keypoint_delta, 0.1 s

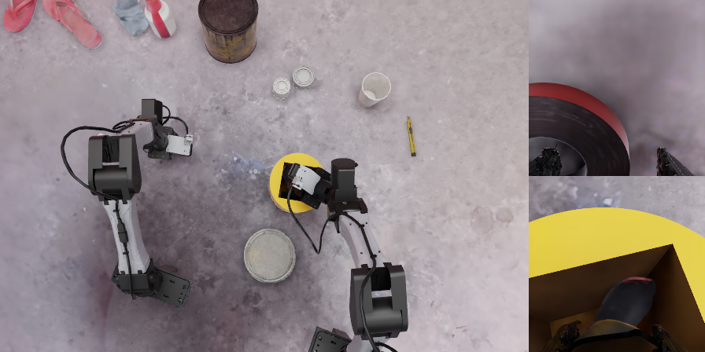R 84 1103 138, -60 71 37, 46 -7 89, 36. L -327 1271 265, 0 100 0, -10 0 -100, 47. Camera 1291, -1 99 13, 100 1 0

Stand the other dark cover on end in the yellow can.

R500516506488492499496481522 L501511503499500505498500495
